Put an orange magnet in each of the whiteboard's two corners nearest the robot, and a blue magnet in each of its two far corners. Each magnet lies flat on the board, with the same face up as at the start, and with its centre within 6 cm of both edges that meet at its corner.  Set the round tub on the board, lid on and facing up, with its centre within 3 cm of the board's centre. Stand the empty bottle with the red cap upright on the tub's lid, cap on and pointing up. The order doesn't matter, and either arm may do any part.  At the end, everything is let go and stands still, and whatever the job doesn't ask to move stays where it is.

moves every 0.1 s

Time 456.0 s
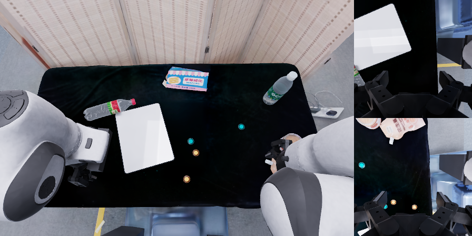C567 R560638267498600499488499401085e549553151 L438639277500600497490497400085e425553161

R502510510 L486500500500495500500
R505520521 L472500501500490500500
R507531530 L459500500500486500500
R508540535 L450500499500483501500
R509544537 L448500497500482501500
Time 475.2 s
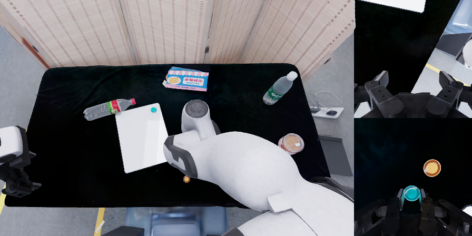C567 R511711312500600499447500415026e534565235 L394639270501600498544497410085e432554160

R501499500500500500473
R501499500500500500473
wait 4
R496486501
R492473503
R481467507500502500490
R471466509500504500490
R461474513500507501490
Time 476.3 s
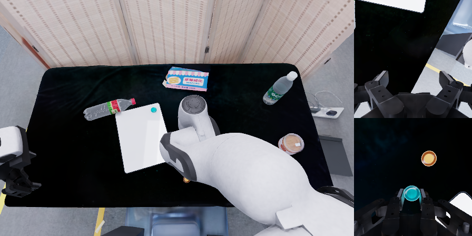C567 R506703314499600501446501416026e534563232 L394639270501600498544497410085e432554160

R456483515500509501490
R454493517499510501490
R455499519499510500490
R455505522499511500490
R454509524499511500490
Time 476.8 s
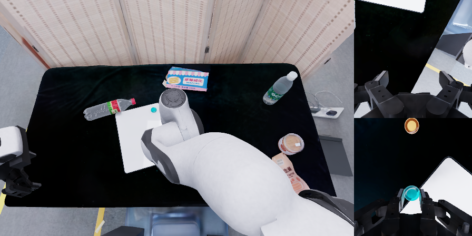C567 R489697318497600504438501422026e529563231 L394639270501600498544497410085e432554160

R454512525499511500490
R454513526499511500490
R454512526499511500490
R454511526499511500490
R454511526499511500490
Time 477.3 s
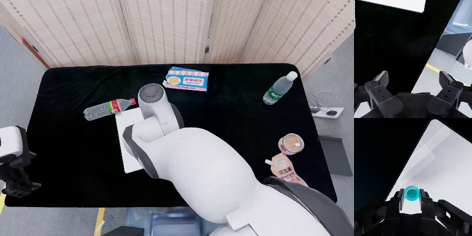C567 R472698323495600505430500429026e522570235 L394639270501600498544497410085e432554160

R454511526499511500490
R454511527499511500490
R454511527499511500490
R455511527500511499490
R455511527500511499490
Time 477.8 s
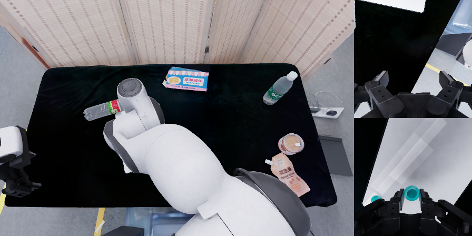C567 R455698329493600506422498437026e515577238 L394639270501600498544497410085e432554160

R455512527500511499490
R455512527500511499490
R456515528500510499490
R460517527500508499490
R469517523500506499490
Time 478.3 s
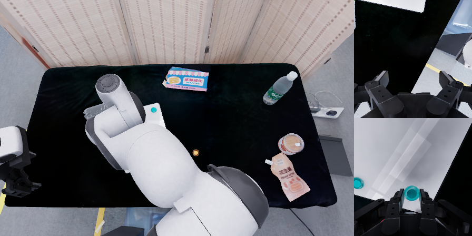C567 R439699334492599508417498444026e507588241 L394639270501600498544497410085e432554160

R476520521500505499490
R482521518499505498490
R485521516499504498490
R487519515499504498490
R490517513500504498490
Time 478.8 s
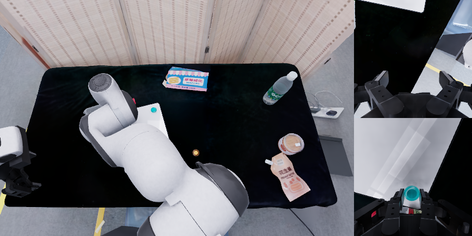C567 R432703337492599508417498445026e504597243 L394639270501600498544497410085e432554160

R494516511500504498490
R497516509500504498490
R499517508499503498490
R500518507499503498490
R500518507499503498490
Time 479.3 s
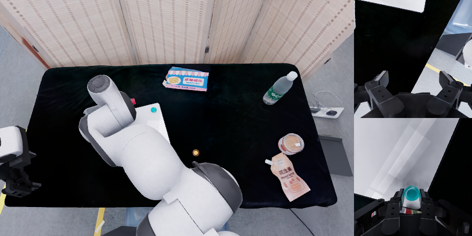C567 R430706338492599508417498445026e502601244 L394639270501600498544497410085e432554160

R500515507499504498490
R501512507499504498490
R501510506499504498490
R502508506500504498490
R502508506500504498490
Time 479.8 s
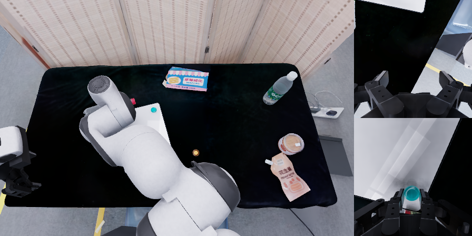C567 R429707339492599508416498445026e502604245 L394639270501600498544497410085e432554160

R502508505500503498490
R501507505
R500505505
R500502504
R500499503
